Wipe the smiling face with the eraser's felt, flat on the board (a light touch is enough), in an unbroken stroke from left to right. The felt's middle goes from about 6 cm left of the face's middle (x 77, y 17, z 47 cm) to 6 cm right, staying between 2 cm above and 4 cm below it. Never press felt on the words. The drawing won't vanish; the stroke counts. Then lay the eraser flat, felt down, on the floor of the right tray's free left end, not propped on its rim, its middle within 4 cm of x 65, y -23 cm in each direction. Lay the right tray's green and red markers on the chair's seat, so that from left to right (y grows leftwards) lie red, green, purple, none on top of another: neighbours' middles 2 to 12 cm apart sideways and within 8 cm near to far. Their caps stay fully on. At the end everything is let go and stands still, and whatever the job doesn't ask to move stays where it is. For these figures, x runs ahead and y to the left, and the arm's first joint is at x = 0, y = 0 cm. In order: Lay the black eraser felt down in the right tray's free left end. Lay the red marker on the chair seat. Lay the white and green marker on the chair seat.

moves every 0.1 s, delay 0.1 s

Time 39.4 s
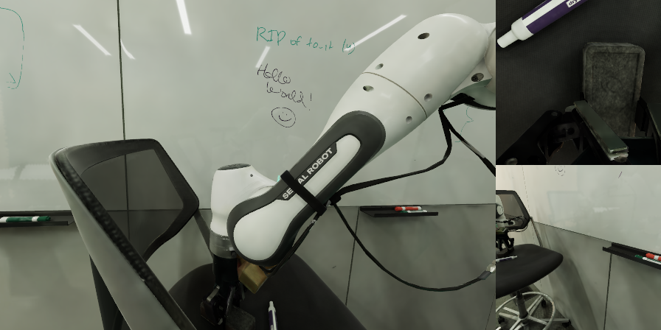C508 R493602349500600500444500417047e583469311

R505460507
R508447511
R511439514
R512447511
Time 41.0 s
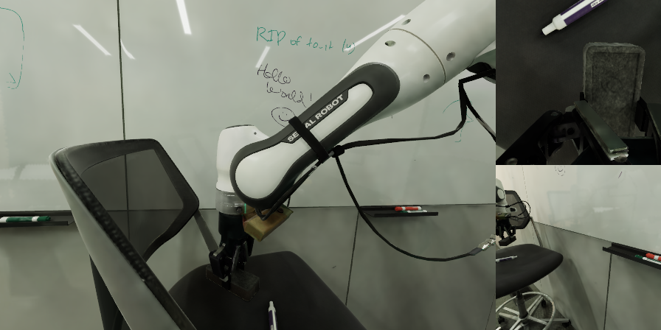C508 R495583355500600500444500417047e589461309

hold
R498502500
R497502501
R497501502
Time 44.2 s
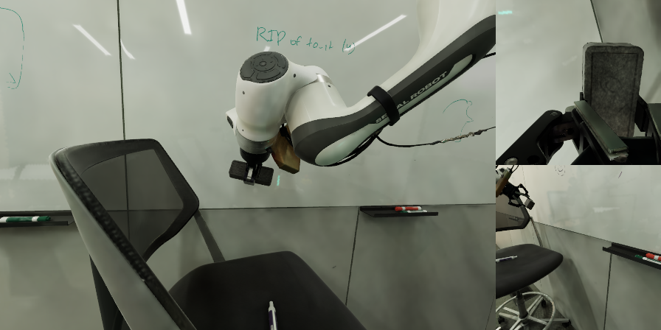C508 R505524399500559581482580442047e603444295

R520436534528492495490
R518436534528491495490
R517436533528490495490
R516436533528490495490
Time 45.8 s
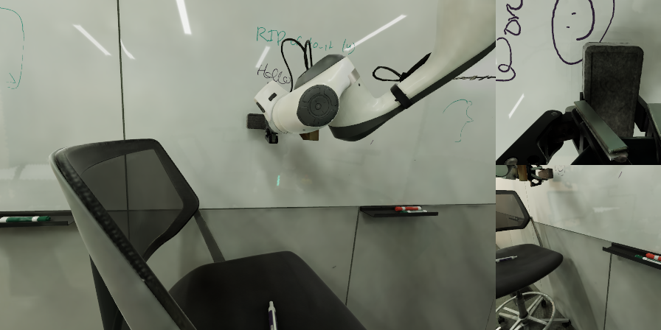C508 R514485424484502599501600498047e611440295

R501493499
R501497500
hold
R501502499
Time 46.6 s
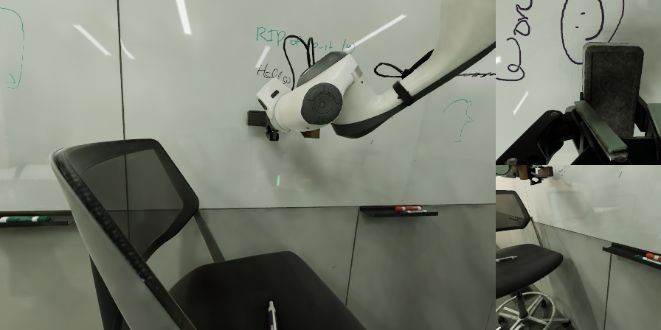C508 R515483424482500598500600500047e612440295

hold
R499500502
R499500505
R498500512
R496500519
R495499525
R493498529
R492499529
R491501527
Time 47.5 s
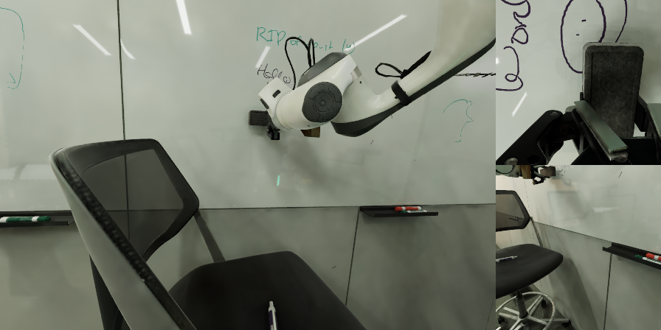C508 R516483428483501598500600499047e612440296

R496502524
R501501522
R515501521
R527500521
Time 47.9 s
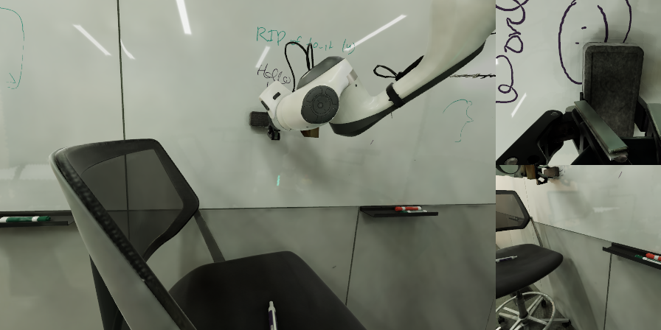C508 R518483433483501598500600499047e610441298

R526500517
R538500518
R550499520501503500490
R549499520501504500490
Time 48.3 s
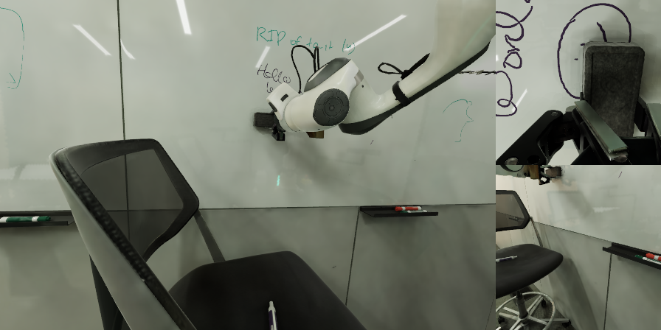C508 R522483435480501598500600499046e613440298

R556498521501504501490
R560498522501504501490
R553498521501504501490
R553497520501504500490
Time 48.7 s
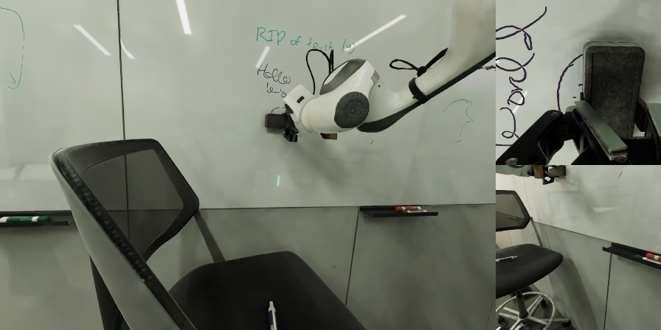C508 R533484436479501598500600499046e618438297

R551497520501504500490
R554498511501504500490
R556499502501504501490
R548499499501504501490
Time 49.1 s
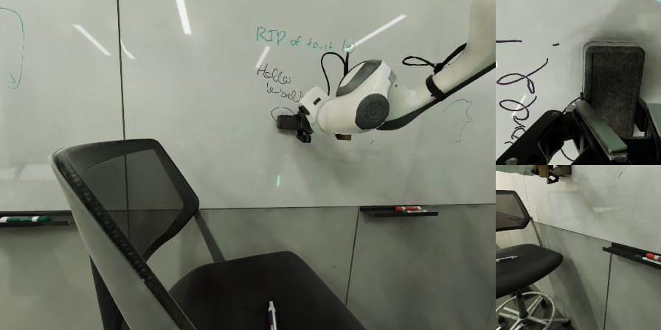C508 R544484438480501598501600499046e624436295

R544505490498505501490
R538509482496505501490
R533511480495505501490
R537516485491508501490
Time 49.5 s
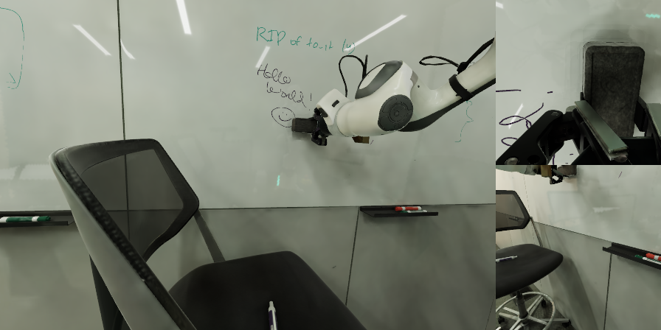C508 R557487436483504598500600496046e631434292

R542519491488510501490
R545523496485512500490
R546525499484512499490
R545526500483511499490
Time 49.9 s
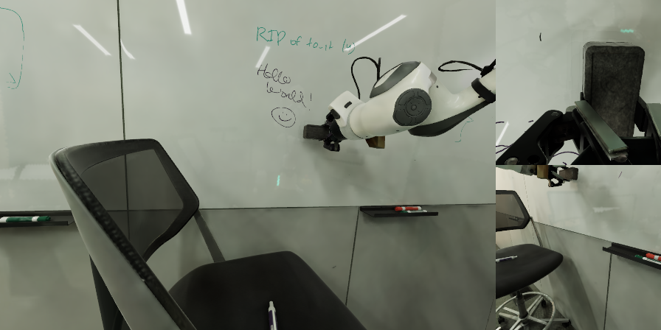C508 R568494433491516598496599484046e636433289

R544526500483511499490
R544526501482511499490
R544526501482511499490
R544526501482511500490
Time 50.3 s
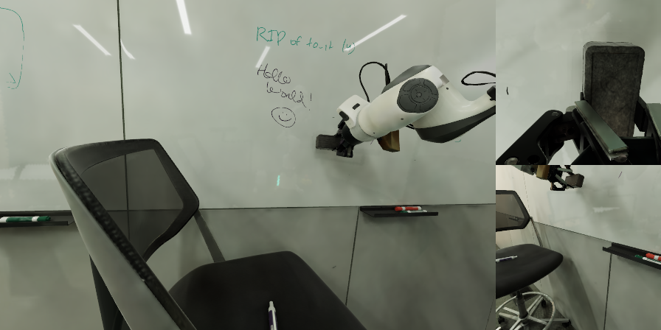C508 R581502433501532595493594468046e639433288

R544527501483510500490
R543527500483510500490
R543528500482510500490
R543528500482510500490
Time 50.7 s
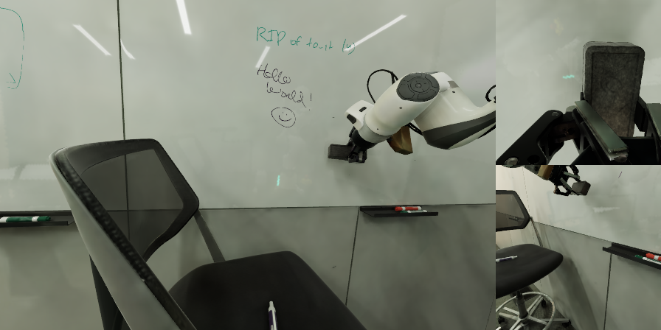C508 R593511432510548587487587453046e641433288

R543528501482509500490
R542529503482507499490
R542531505482505499490
R540532507482503499490
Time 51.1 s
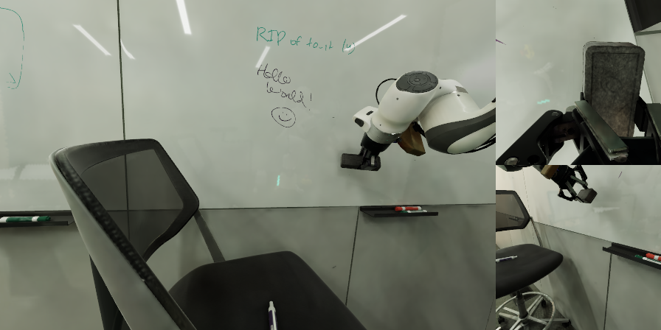C508 R606519431517563576481578440046e642433289

R538534511482497499490
R536535514483491499490
R535536517484486499490
R533534518486485499490
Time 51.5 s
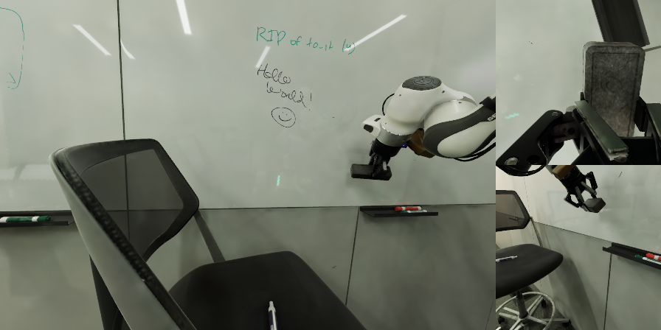C508 R617528432515575564482566427046e641434292

R525527517490487499490
R522525517491487498490
R516520515493490498490
R518522516492488498490
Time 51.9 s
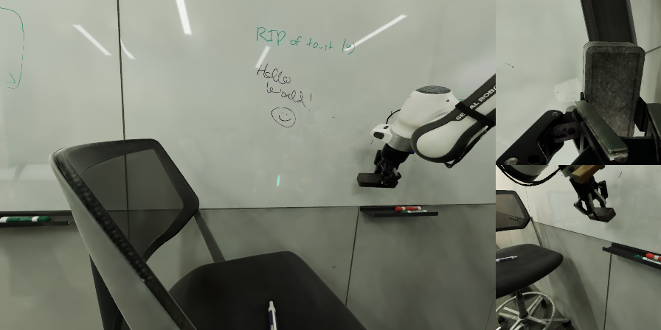C508 R625536435506583556491556418046e638435297

R515517515494490498490
R520522519491487499490
R523525521490485499490
R519523519490487499490
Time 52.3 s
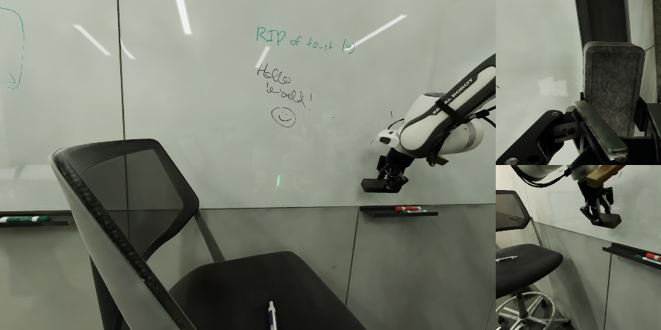C508 R630541436501587550500550413046e636436301

R516525519490489499490
R511525518491490499490
R507524517491491500490
R505521516493492500490
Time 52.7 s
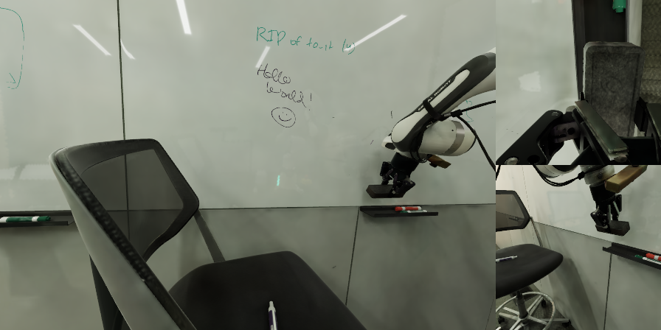C508 R637547438497590543509543410046e634439306

R502519516494494501490
R499518515495495501490
R498517513496496502490
R497516512496496502490
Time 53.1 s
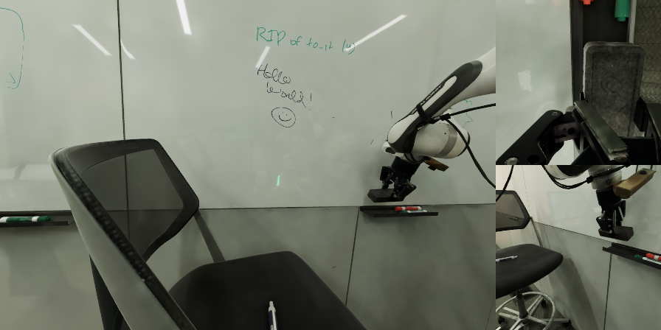C508 R639552440496592539513539409046e633441311

R497515511496496502490
R497512511496497502490
R496511511497497502490
R495511510497497502490
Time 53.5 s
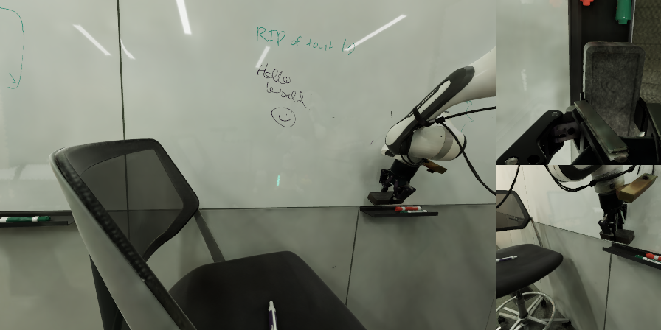C508 R640554441496593537514538408046e633442313

R494510509497497502490
R494509508498498502490
R494507508498498502490
R494506508498498502490
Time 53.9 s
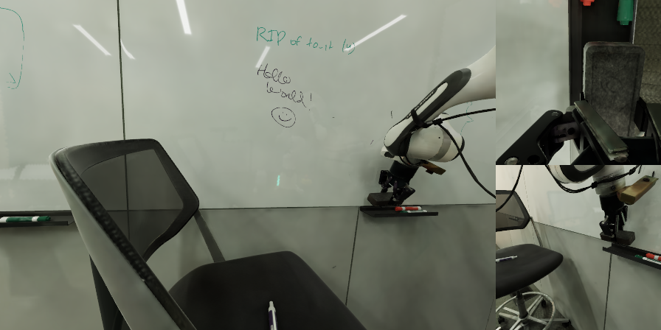C508 R640555442496593537515537408046e632443315

R495505508498498502490
R495505508498498502490
R496505507
R497504505
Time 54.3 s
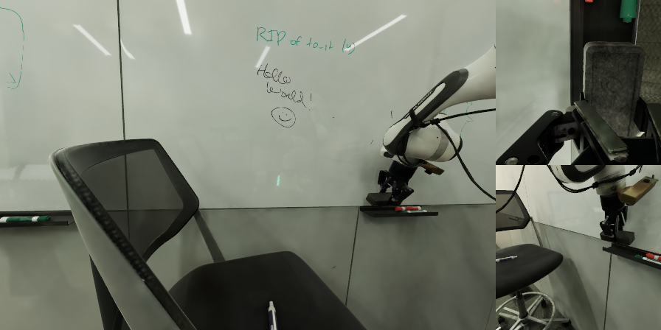C508 R639556443495593536515536408046e632443316

R498503503
hold
hold
R501498498
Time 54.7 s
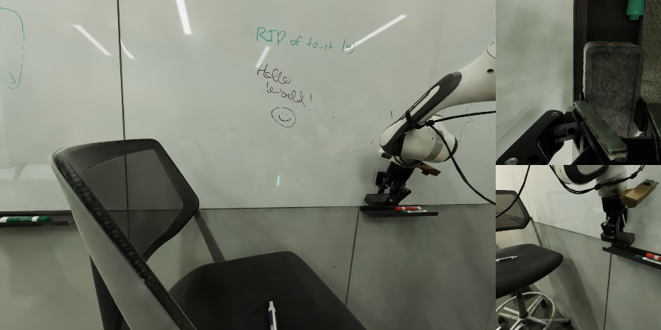C508 R639557444494593535516535408046e632445318

R501498498
R500498498
R500498498
R499498498
R499498498
R499498498
R499498498
R500501498
R500503499
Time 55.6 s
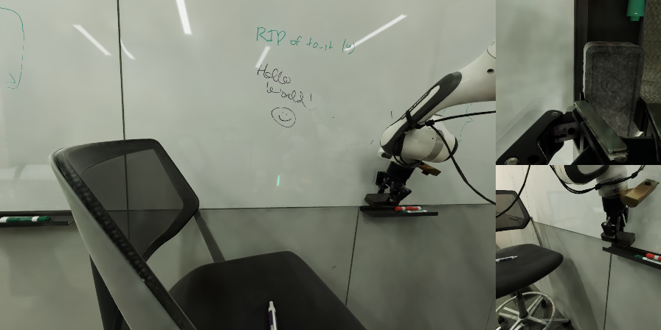C508 R639557444494593535516536408046e632445318

R502510501
R503515503
R504520504
R505524506
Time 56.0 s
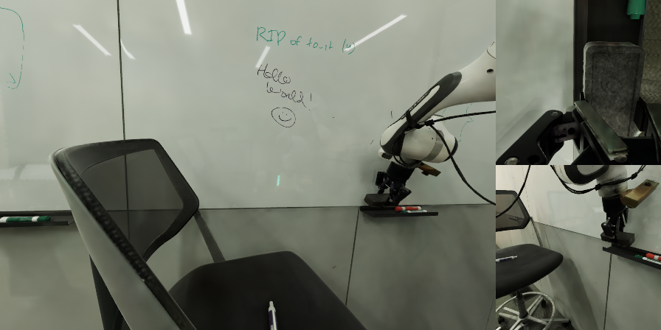C508 R639558444493593535516536408046e632445318

R505523507
R504519509
R504513510
R504509511503501498490
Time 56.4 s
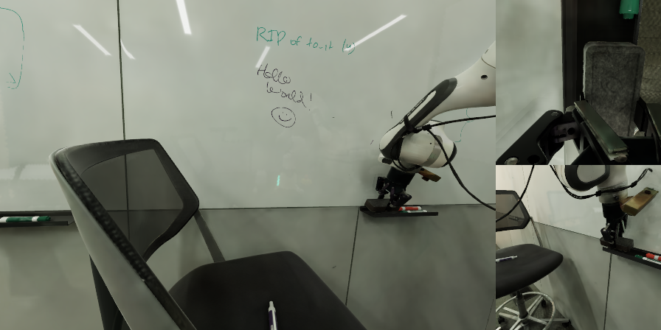C508 R639563443492594533516533407046e632446320

R504506511503501498514
R504505511503501498512
R504505510503501498512
R504506510503501498505
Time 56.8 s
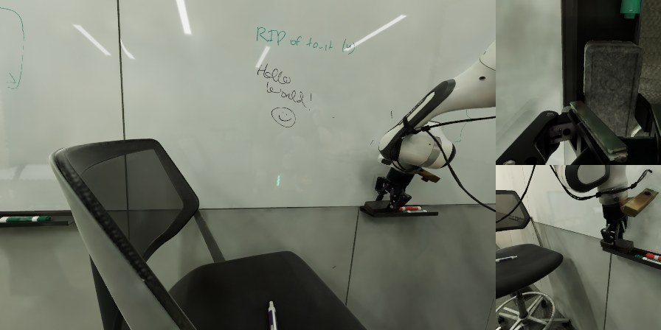C508 R639563444492594533516534407056e631447321

R503506508
R502506506
R501503504
hold
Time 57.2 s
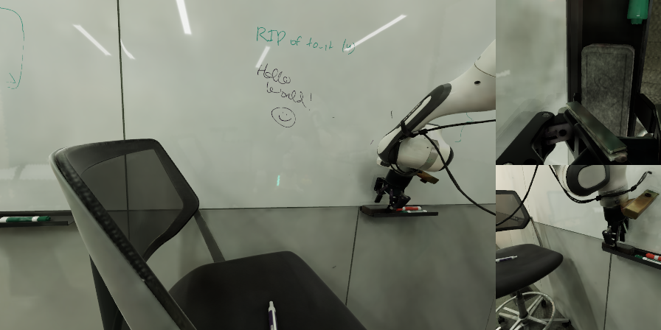C508 R640565446494594535516535408059e631448322

R500500500
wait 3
R500498499
R500496499
R502489497
R503482495
R510475494
R517470492500500500500
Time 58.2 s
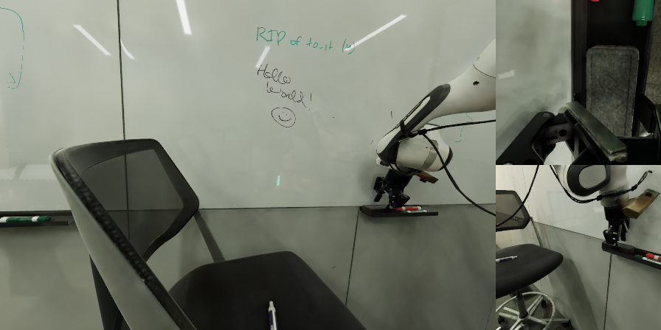C508 R640564447494593536515537408058e631448322

R531473494501499500468
R541478495502499500468
R542485496502498501471
R542492500503499502481
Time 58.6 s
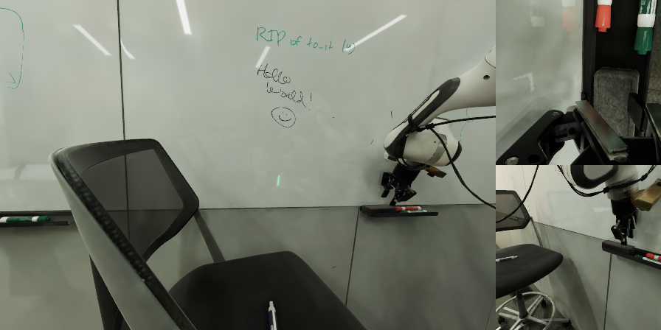C508 R649558449495592540515540410040e634447321

R539497505505499503491
R537500509506499503500
R537503513507499502500
R534505514506499501500
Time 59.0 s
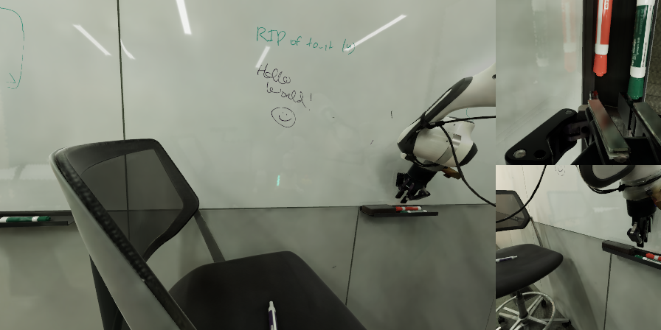C508 R663557450493589544514545412026e639447322

R529505514505499501500
R522504513505499500500
R517502512504499500500
R509500508503499500500
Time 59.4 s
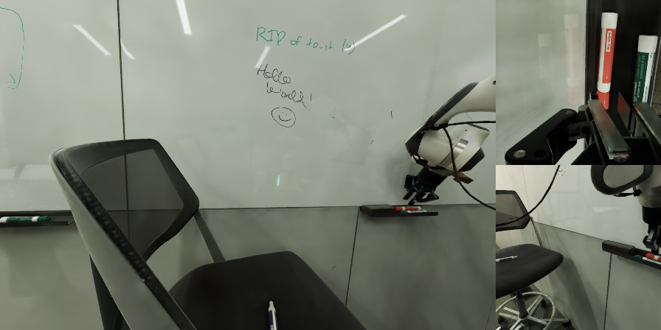C508 R673559453492587549514550414026e644450325

R506498507
R505497506502499501500
R505497506
R507498505502499501500
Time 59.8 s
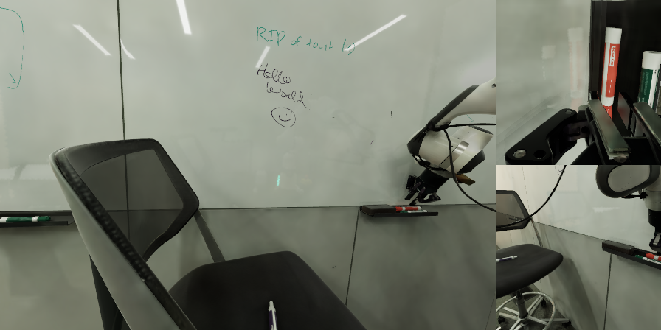C508 R676560455492586551514552415026e646451327

R507499504e513502500
R505499504502499500500e512501499
R504498503
R504498502
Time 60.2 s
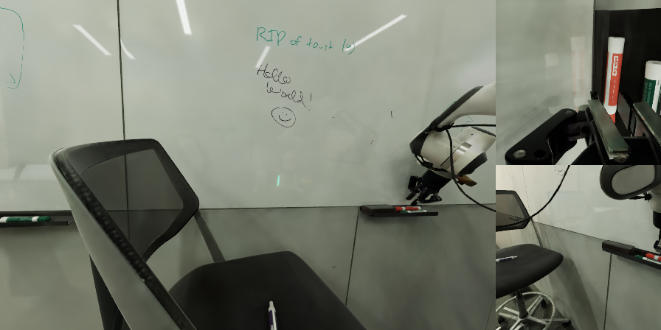C508 R678560456491584553513554417026e648452328

R501497501
R499497501
R498497501
R498498500
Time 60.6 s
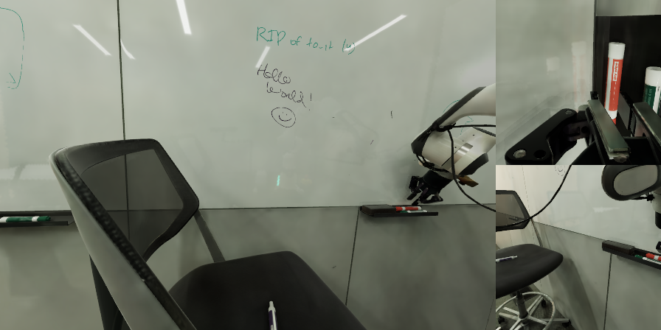C508 R679560457491584554513554417026e649452328

R498498500
R499498499
R499498499
hold
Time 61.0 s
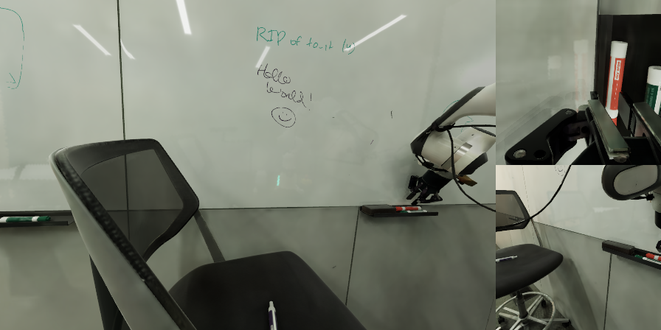C508 R679560457491584553514554417026e649452328

hold
hold
hold
hold
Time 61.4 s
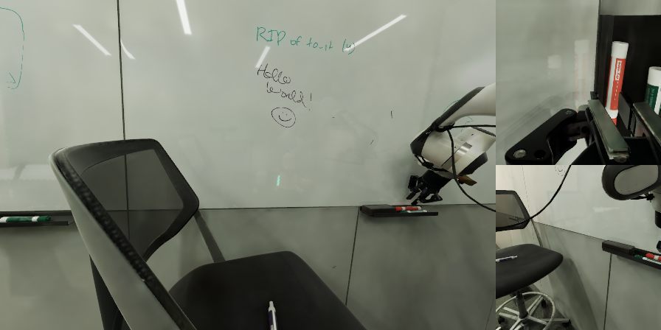C508 R679560457491584553515554417026e649452328

hold
hold
R499501500
R499502501
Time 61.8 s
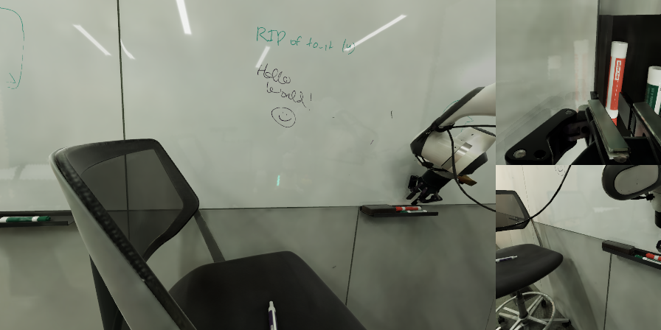C508 R679560457491584553514554417026e649452328

R500506503
R500510505
R500513506
R500517508e511510509
R501517509e513511510
R502517508
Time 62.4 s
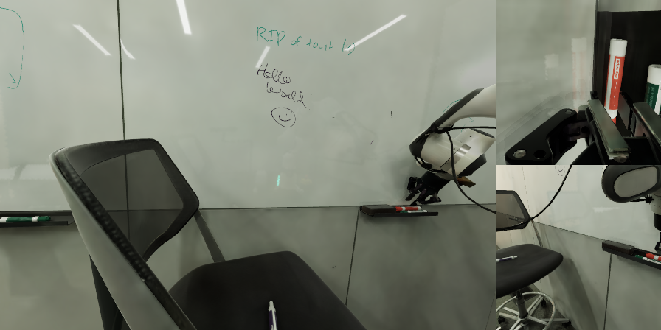C508 R678562457491585553515553417026e650453328

R504515508
R503514508
R502514508
R502514507
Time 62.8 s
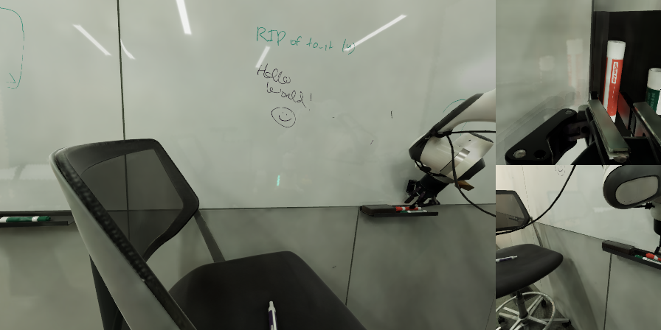C508 R678565458491585552514553417026e653455330

R502513506e511509507
R502513506e513509506
R503511505
R504510504
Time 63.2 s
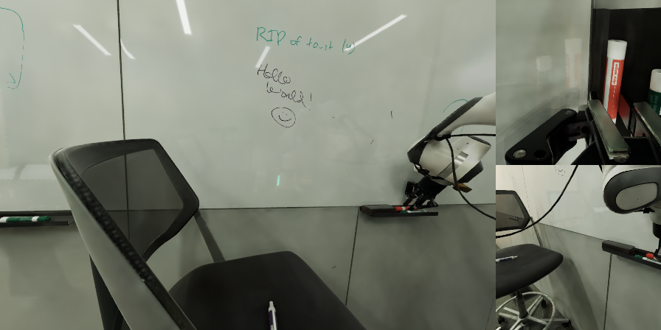C508 R678567459491585553515553417026e654456331

R503510504501500500495
R502510504501500500495
R501510504
R502510504
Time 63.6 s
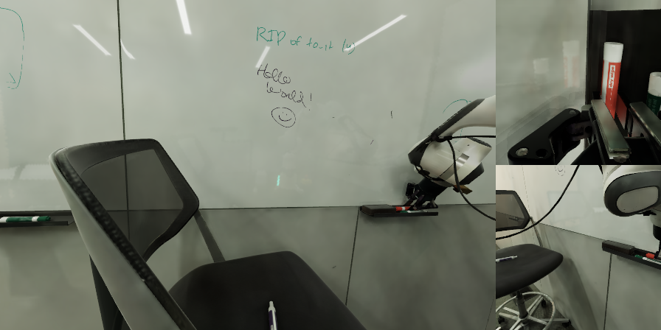C508 R678568459490584553514554417021e656456331

R502510504501500500479
R502510503500500500479
R502510503500500499483
R502510503500500499483e507506504
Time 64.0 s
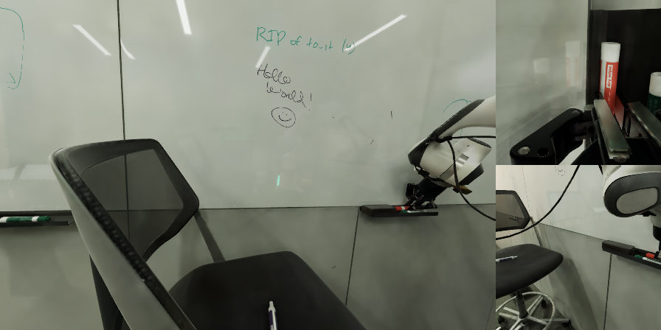C508 R678569459490584553514554417017e656457331

R502509503500500499483e507506504
R502510502
R502509502
R502509502
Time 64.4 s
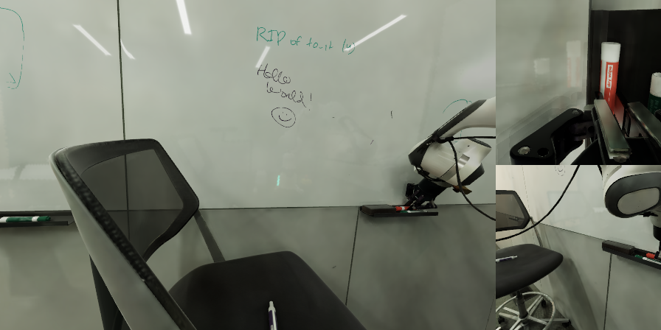C508 R678569459490584553514554417017e657457331

R502509502
R502506501
R502502500
R501490496
R501479492
R497465486498500499490
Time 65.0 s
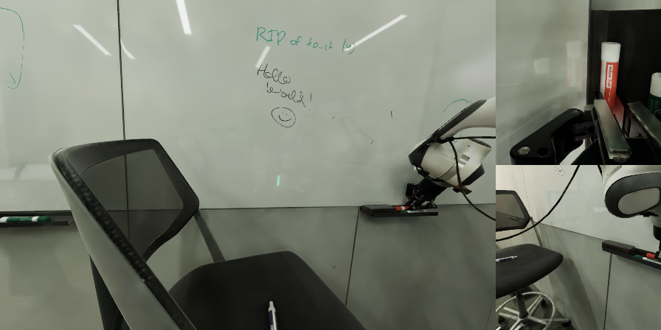C508 R678569459490584553514554417017e657456330

R494453480496500499490
R490452477495500500490
R487458474494500500490
R489474474495500500490
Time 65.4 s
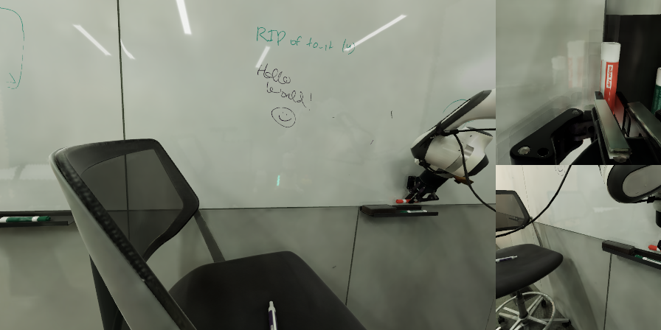C508 R678559459492585553515553417017e655453327

R492487477495500500490
R495496480496500501490
R497499483496500501490
R498499485496500501490
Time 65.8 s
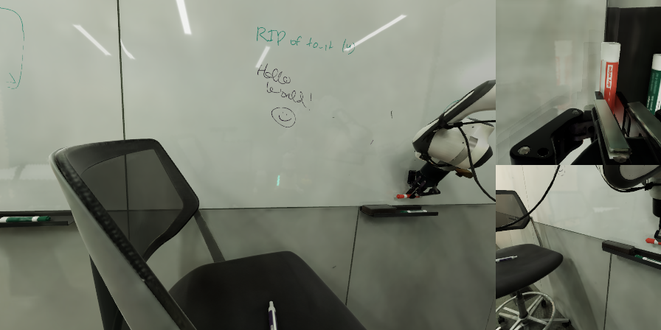C508 R677554457492585551515552416017e653449323

R497497486497500501490
R497496488
R497495491
R497496495
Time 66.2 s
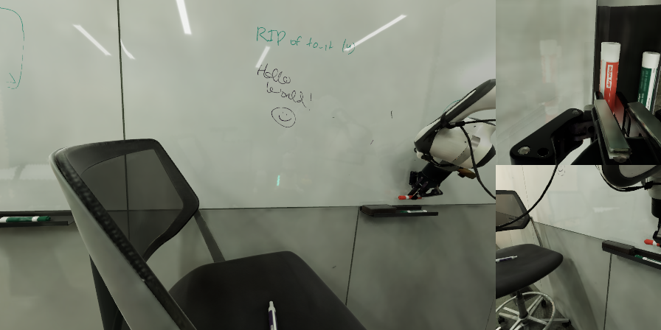C508 R677554454492587549515550415017e653448322

R498498498
hold
R501502502
R501503502
